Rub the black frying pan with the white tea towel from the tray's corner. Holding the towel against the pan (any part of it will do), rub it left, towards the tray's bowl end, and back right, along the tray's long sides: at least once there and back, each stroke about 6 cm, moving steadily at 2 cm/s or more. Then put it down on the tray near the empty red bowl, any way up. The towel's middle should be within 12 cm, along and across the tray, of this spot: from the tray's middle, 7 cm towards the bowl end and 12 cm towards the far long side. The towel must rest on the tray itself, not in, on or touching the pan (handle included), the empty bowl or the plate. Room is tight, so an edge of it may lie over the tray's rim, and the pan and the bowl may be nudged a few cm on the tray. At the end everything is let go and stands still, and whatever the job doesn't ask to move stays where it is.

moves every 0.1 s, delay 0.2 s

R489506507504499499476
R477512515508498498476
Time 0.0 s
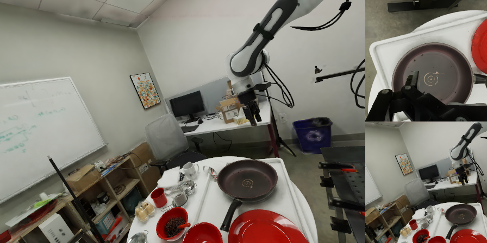C513 R569575414505598480439487422086e639463345

R466518522511496497478
R461522526513496496488
R458522529513496495500
R466517525511498496500
R466516527511498496500
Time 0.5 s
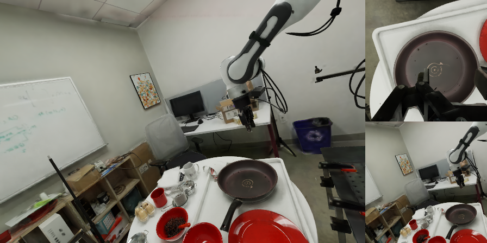C513 R558581419507599492443497418063e632464349

R465516529512497497500
R461518531514497497500
R466515525511498497500
R465517525512498497500
R463518527513497497500
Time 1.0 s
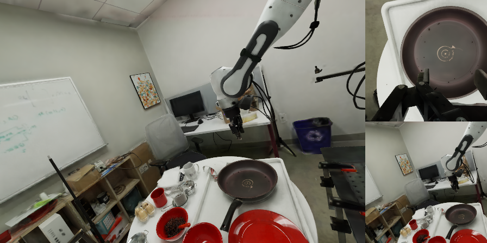C513 R548587426510599505446509416063e622466354

R460519529514497497500
R466516524512498497500
R464518525512498497500
R462519527513497497500
R459521530515496497500
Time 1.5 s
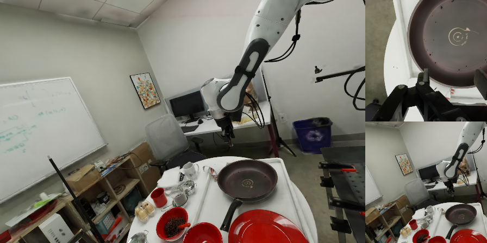C513 R535594434513597520451524416063e610471359

R465518526512497498500
R465519526511498498500
R464519529511498499500
R461521532512498499500
R466518528510498499500
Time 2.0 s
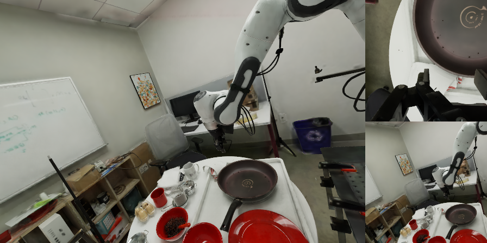C513 R524602440515593533455536418063e599478363

R465520528510498499500
R463521529511498498500
R460522532512498498500
R465518527510498499500
R464520528511498499500
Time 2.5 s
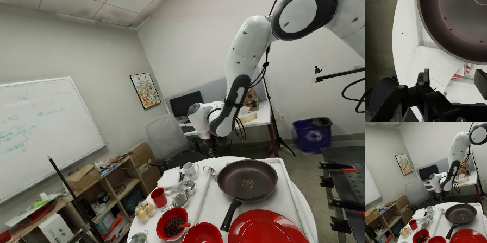C513 R513610447516589543459545421063e588488366

R465520528511498499500
R465520528512497499500
R466519526511497499500
R473513522509498499500
R476510520508499500500
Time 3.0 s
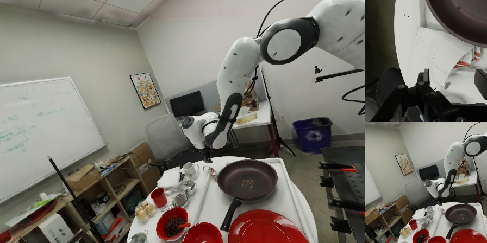C513 R504618453516585551462553424063e580498367

R480506519508499500500
R482504517507499500500
R484503515507499500500
R486503513506499500500
R487502513506499499500
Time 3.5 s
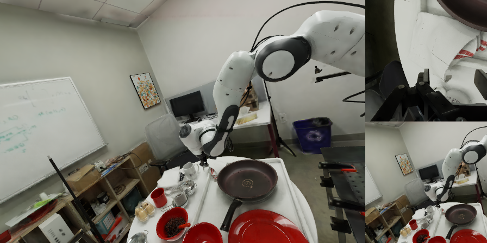C513 R497622457515582556464557426063e574506368

R488502512506500499500
R488502512506500499500
R490501511506500499500
R493499509505500499500
R495497508504501499500
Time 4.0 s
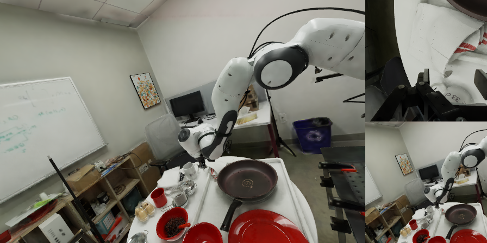C513 R494625458514580558465559427063e572510368

R496496507504501499500
R497495507504501500500
R498495507504501500500
R499496505
R499498503
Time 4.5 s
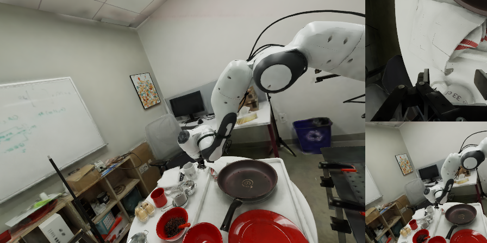C513 R494624460515579560465560429063e572512368

hold
hold
hold
hold
hold
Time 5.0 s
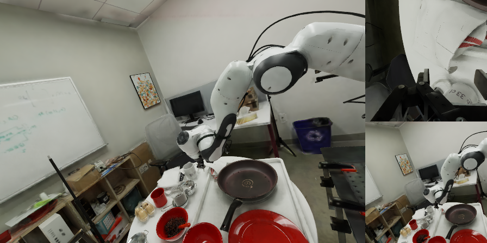C513 R493624461515578561464562430063e571515369

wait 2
R499508505
R497516511499499500500
R496527519499498500500
R494536526499497500500
R494538529499497500500
R493538529498496501500
R493534526498496501500
R493530523498496501500
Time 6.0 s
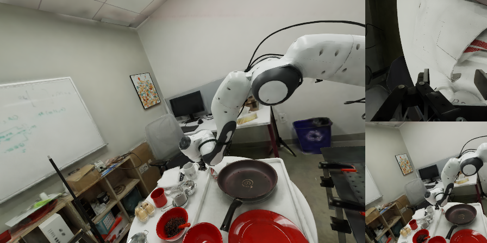C513 R494634468517576562465564431063e569522372

R493523518497497502500
R493519514497497502500
R493514510496497502500
R493510507496497502500
R494508504496497502460
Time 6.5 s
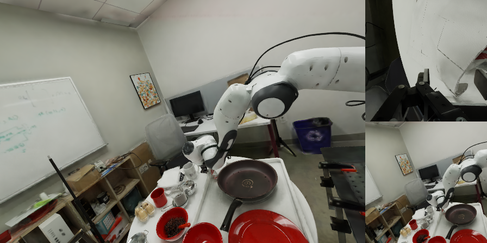C513 R494642474516576563466565432063e569532376

R494506502496497502460
R495506501496497502460
R495505501496498501460
R496505501496498501460
R496504501495498501467
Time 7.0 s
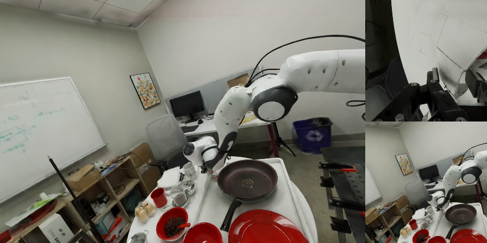C513 R494643475516575564466565432032e569534377

R497504500495498501477
R498503500496498501477
R498492499497498501477
R499481498
R501461496
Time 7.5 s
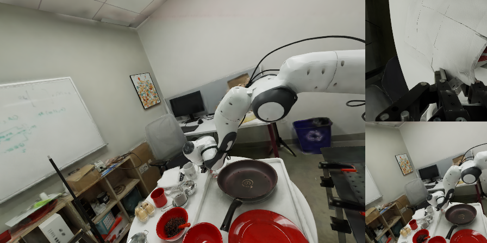C513 R493643476514577562467562429023e570533377

R503442494
R510429487
R518423480
R527428470498502498490
R534436462498502497490
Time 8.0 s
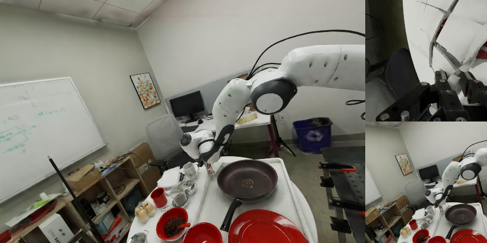C513 R490624478511577563466562429022e572523376

R533457465498502497490
R530474472499501496490
R526488481500501496490
R522494488501501496490
R518495491501501497490
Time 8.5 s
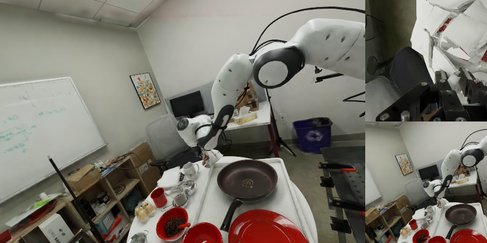C513 R495612471511579560465560428022e575508372

R515493493502501497490
R513493493
R511497493
R510501494
R507504497
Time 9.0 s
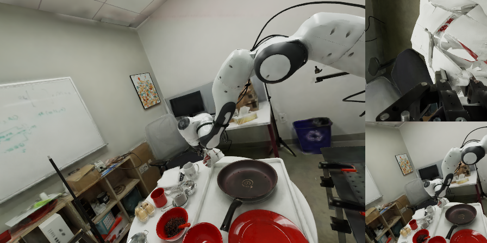C513 R497610470512578561467562428022e576505370

R504504500
R500502501
R498501502
R497500502
R497500502
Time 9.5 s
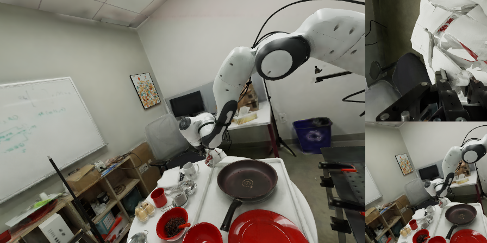C513 R499610468514578561466562429021e577504369

R497500502
R497500502
R497500502
R497500502
R498501501
R498502501
R499503501
R499503501
R509503490499500500490
R520503479498500500490
R519502479
R527499471497501501490
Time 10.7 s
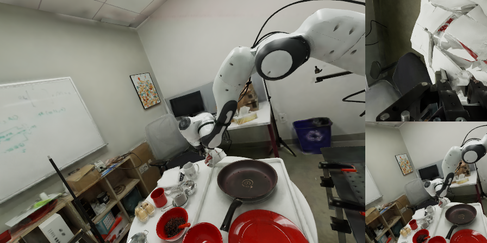C513 R500611468515578561466562429021e577503369

R532495466497501502490
R539493461496501502490
R534493466497500502490
R536493463496500503490
R538494461496500503490
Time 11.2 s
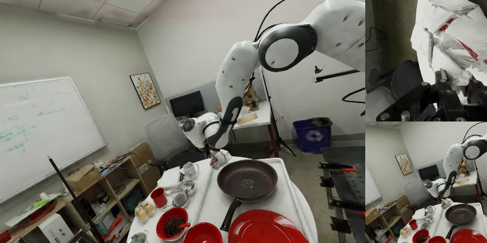C513 R508612460517579559466561429021e580497365

R542495457495500503490
R534495464496500503490
R535494462496500503490
R536494460496500503490
R540495456495500503490
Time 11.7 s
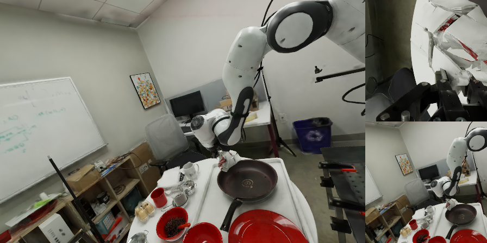C513 R519612450518580557465559428021e585488361

R533495463496500503490
R535497462495500504490
R536499461495501504490
R540502457494501504490
R532500464495501503490
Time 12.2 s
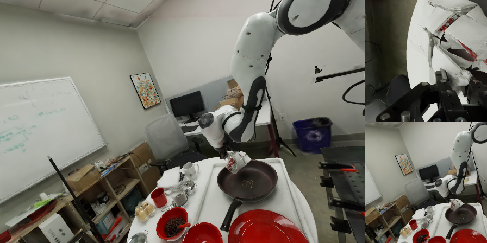C513 R529613439518582555464557427021e591482357

R526512469496500503490
R520523474497499504490
R518530478498499503490
R510539485498500503490
R502544493498500502490
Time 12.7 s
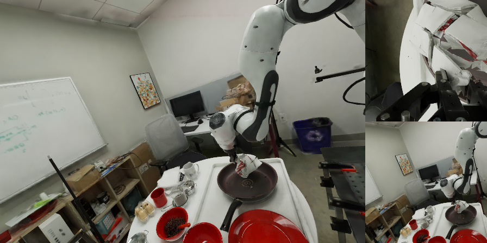C513 R538618431518583553463555425021e594479356

R497538497
R488537506
R479535512
R474534515
R473535516499500503490
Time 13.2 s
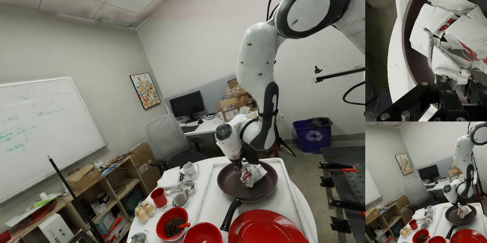C513 R537631431518583552463555425021e586487357

R478530504498501503490
R482524491497501503490
R484518478497501503490
R483513469497501503490
R483509464497501503490
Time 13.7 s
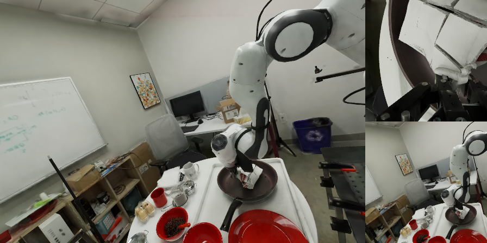C513 R530639432517583553464556425020e579494358

R484507462498502502490
R487505465498502501490
R490505469498503500490
R499504486498503500490
R506504502498503501490
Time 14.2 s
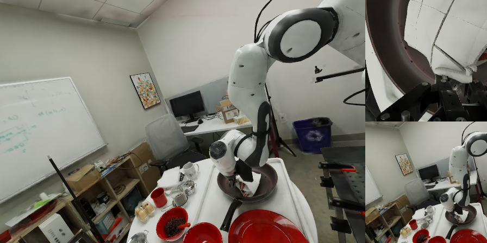C513 R524641420515584553464554424020e577495355

R513504518498502501490
R517505527498502501490
R518505533
R517506534
R515505531497498501490
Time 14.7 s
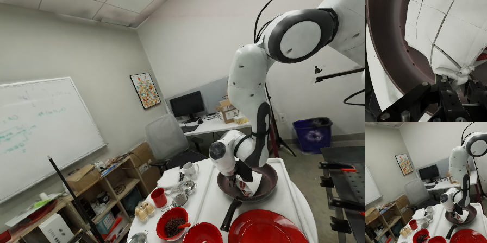C513 R527641426518583553461555426020e577495356

R512505527497497501490
R504504509498497501490
R497504495498497500490
R491504480498497500490
R487504470498497500490
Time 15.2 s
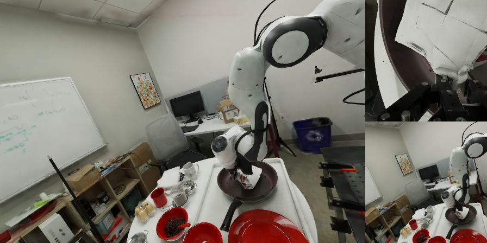C513 R530642433517584552461554426020e577496359

R485503463
R485503459
R488502460
R490502463498502501490
R499501481498503501490
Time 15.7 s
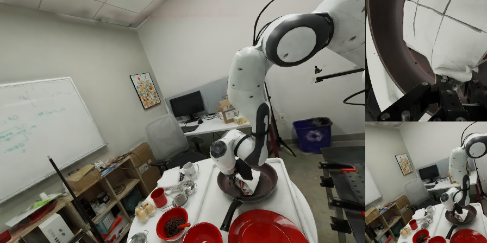C513 R524642423515583553464555424020e576496355

R508501497498503501490
R515501513497503501490
R520501524497503501490
R522501531497502501490
R521502533497500501490
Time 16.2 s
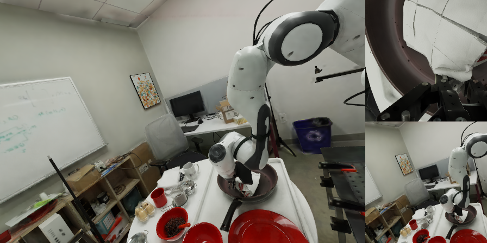C513 R526642425517583553462556426020e576496355

R518503529497499501490
R515504525497498501490
R509492514497497500490
R505479507497497500490
R501458502497497500490
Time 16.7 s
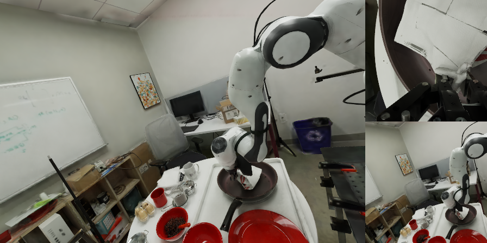C513 R531642435518583553460555427020e578495359

R500439499497498500490
R494428492497499500490
R488425483496499500490
R482434474495499500490
R478444469495499500490
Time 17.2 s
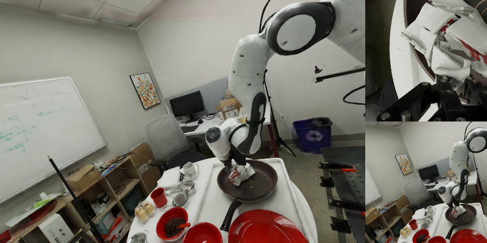C513 R525621437516582555461556427020e585488358

R486465474495499499490
R494482482496499499490
R502495489496499499490
R506500493496499499490
R506501493496499499490
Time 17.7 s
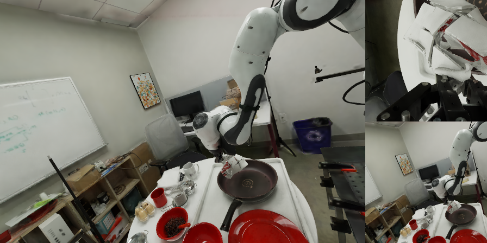C513 R519610432516583554461556427020e591482355

R506501493496499499490
R505500494496499499490
R505499495
R503498496
R502497497
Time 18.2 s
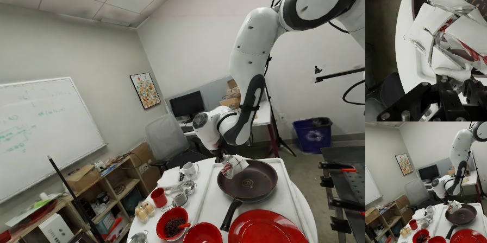C513 R520610431517584552463554425020e591481355

R501498497
R500498498
R500500499
hold
hold
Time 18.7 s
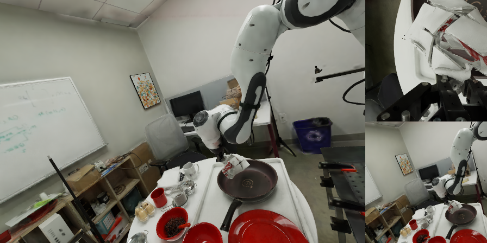C513 R520610430516585551463553424020e592480355

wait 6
R487501493
R475501485500499500490
R464501479501498500490
R457502477501497500490
R454504477502497499490
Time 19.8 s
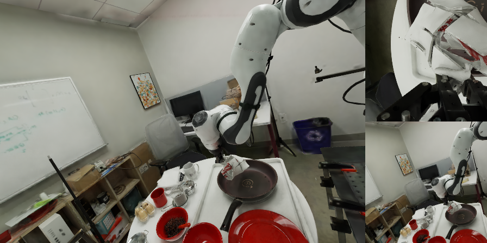C513 R516609426515585550463552423020e591481354

R465505485
R464506486502498498490
R462506485
R457506482502498499490
R463506485502498499490
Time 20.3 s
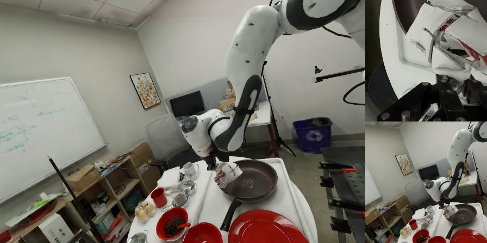C513 R504609417513585550466551421020e587484352

R462506484502497498490
R460506483501497498490
R456506481501497498490
R463505485502498498490
R462509484502498498490
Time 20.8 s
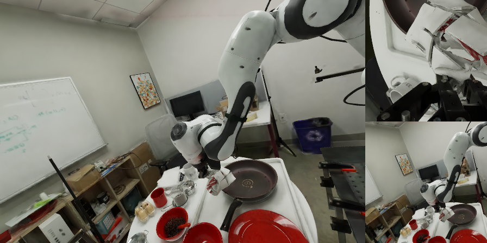C513 R491609408511586550469551420020e582489350

R460513483502497499490
R456515481502496499490
R462528485502497499490
R470540489
R478542495
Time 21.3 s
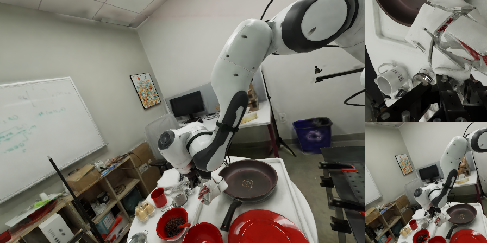C513 R479612400509586551472551419019e576495348

R482546501
R481547505
R476542510
R472537513502501502490
R474527513502501502490
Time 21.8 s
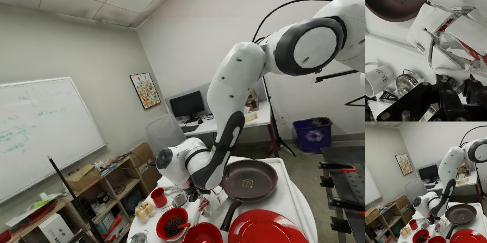C513 R476626398511585551475552418019e569506348

R475522514502501502490
R476519512
R478517511
R481516509
R483515508
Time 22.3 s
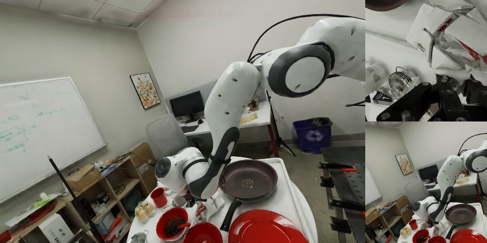C513 R469634403510586551472551419019e565516349

R485514507
R486513506
R487513506
R488513505
R489512504
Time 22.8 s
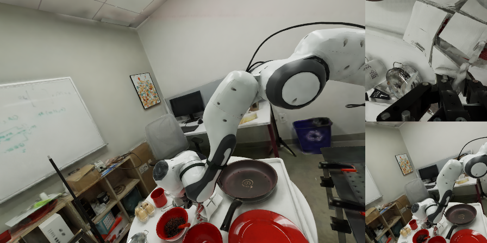C513 R466636405510585551472552419019e563521350

R491511502501499499540
R493509501501499499540
R494508500501499499540
R495507500501500499533
R496507499501500499525
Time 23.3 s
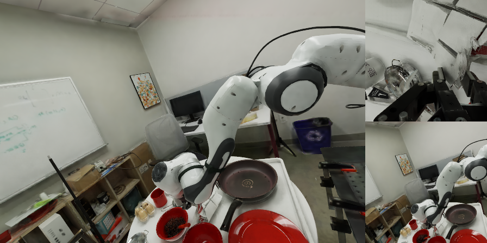C513 R464637406510585551472552419041e562525351

R496507499501500500516
R497505499501499500507
R498502500
hold
R499498500
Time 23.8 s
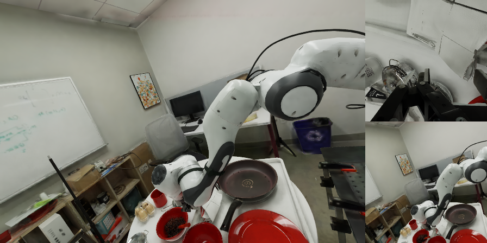C513 R463639406510585552473552419062e562527351

R500498500
R501498500
R502499501
R502499501
R502499502
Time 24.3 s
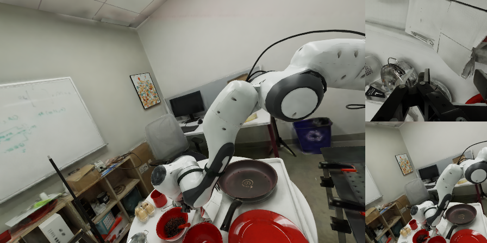C513 R463639405510585552473552419062e561528351

R502499501
R502499501
R502499500
R502499500
R502500500
R502500500
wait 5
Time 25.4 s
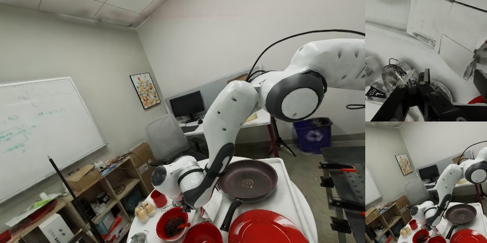C513 R463639406510585552473553419062e562527350

hold
R499489495
R498480490
R500466483
R503457479
R511454478495503500500
R517454479490504501500
R527455481484506502500
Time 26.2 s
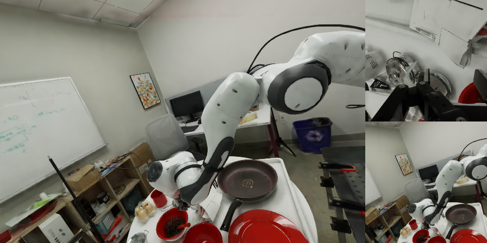C513 R461629401508585553473553419062e564519349

R534455481479507502500
R539454480476507503500
R540453479475506503500
R537457479478505503500
R533462480481504503500
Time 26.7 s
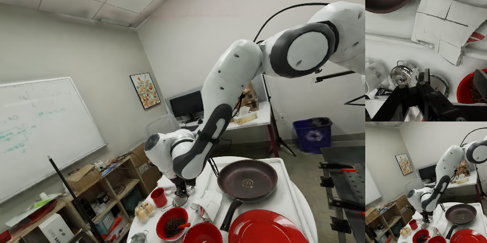C513 R472610396509595530463531412062e573501352

R523476483487502502500
R514488487491501501500
R507497490495500500500
R502501492496500500500
R499501495497500500500
